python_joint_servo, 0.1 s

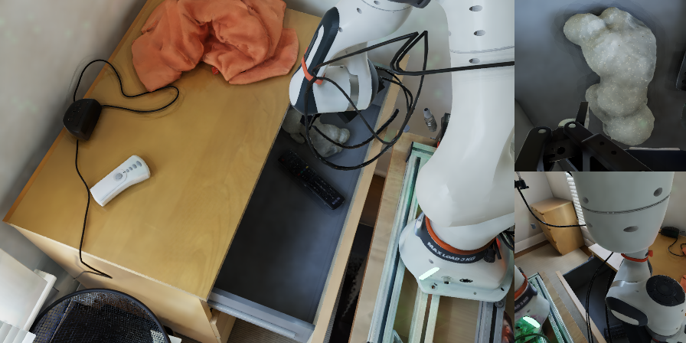R joints -53 43 9 -138 17 186 -42, 320 -331 -120, 9 -2 -100, 38 92 2, 88. Camera 226 430 1001, 15 -44 -89, -94 -33 0
arm.servo_j([-0.928, 0.756, 0.152, -2.400, 0.289, 3.249, -0.726])
arm.gripper.move(0.088)

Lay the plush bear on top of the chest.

arm.servo_j([-0.899, 0.796, 0.133, -2.384, 0.302, 3.280, -0.703])
